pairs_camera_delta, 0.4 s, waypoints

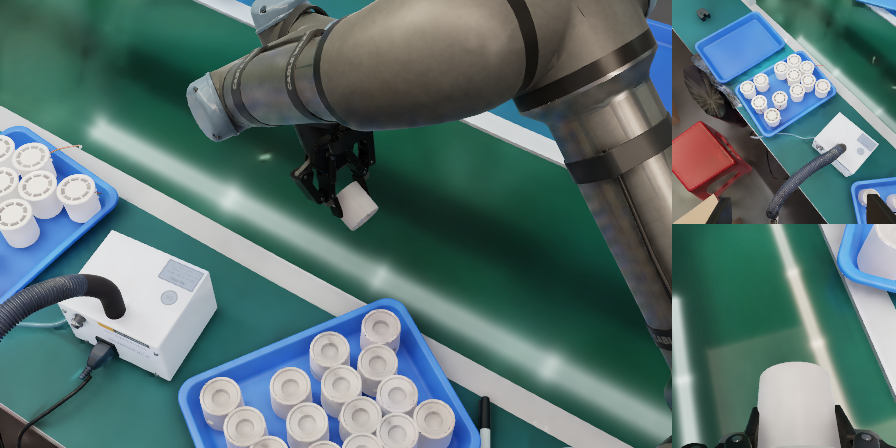R 21 -34 1232, 30 78 54, -73 56 -39, 51. L -367 -38 551, -18 14 97, 94 -26 21, 87. Camera 1057, 0 -57 -82

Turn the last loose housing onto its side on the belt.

R: position x=-1 y=+18 z=+28 rotation rx=-13.5 ry=+10.4 rz=-7.3 grip=-16 | L: grip=+1
